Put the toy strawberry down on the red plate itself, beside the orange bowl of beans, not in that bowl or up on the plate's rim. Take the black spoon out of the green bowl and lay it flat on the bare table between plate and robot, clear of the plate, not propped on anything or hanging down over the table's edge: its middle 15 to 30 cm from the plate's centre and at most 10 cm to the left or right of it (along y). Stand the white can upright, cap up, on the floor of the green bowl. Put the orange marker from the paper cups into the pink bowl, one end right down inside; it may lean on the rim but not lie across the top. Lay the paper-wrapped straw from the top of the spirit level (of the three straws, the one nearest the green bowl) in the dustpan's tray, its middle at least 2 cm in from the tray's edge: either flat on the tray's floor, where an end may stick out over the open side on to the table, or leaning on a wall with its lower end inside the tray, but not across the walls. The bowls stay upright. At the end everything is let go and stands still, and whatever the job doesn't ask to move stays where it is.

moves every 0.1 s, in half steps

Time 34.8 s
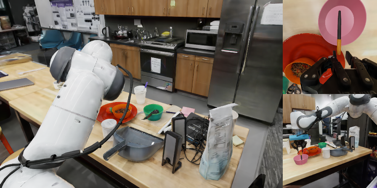C526 R428643493506600506425500566032e465549379

R500480500
R500464500
R509424497498500501500
R516390492
R552390473489494504512
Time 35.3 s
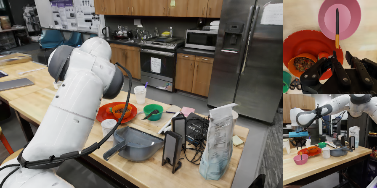C526 R430635495506599508426499567033e465547378

R587406459486488507512
R631440443481484511510
R657470434477482514500
R668488428476480515500e561482455
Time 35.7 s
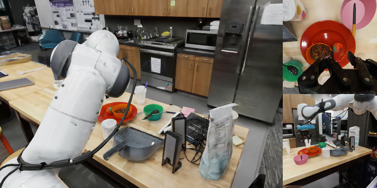C526 R450625490503600502423501563044e471543372

R666496424476478517500e556490461
R660494424476476517500
R658488425477476514500
R657484429477476514500
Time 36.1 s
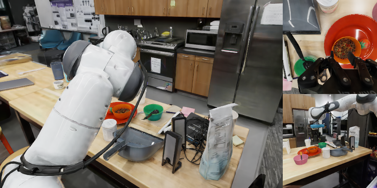C526 R478626480498600491417503556044e480543367

R655484435478476516500
R647488442479478520500
R641494450480478522500
R608516458485482522500
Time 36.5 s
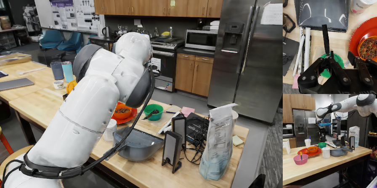C526 R500625472496598482413505549044e485546366

R581536465486486520500
R540546475491490516500e520534514
R512544481494492513500e512520509
R496526489497494510500
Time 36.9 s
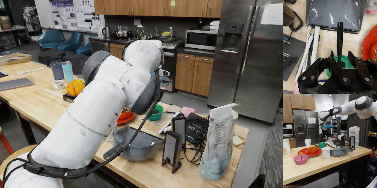C526 R512631467491597477411503545044e489551367

R489508498498494507500
R489500500500494506500
R489498500500494506500
R493498498500496506500
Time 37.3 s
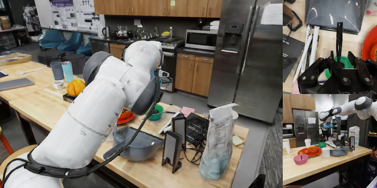C526 R511633467491597476410502544044e489552367

R495498498500496506500
R497498497
R497498499
R499496498
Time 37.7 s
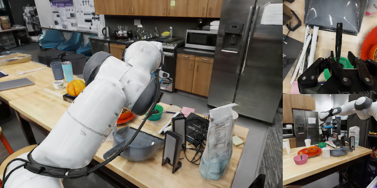C526 R510633467489596476410500543044e489552367

R499496498
R499496498
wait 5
R502510499
R501524502499498498500
R499542498499496498500
